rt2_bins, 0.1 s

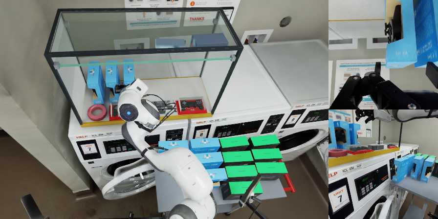R 723 73 241, 86 6 -50, -6 100 1, 71. Camera 4 -12 1028, 58 -8 -81, -5 -100 7

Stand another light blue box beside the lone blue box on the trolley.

0 130 128 127 128 128 128 49
